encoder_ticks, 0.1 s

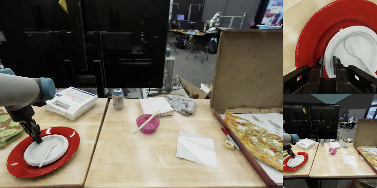R joints -146 -86 113 -108 -100 45, 312 322 41, -3 -23 -97, -17 -96 23, 19. Camera 29 -256 525, 82 30 -48, 35 -94 2
389,1071,3333,821,912,2557,19

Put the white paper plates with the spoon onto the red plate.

387,1074,3334,817,912,2556,32
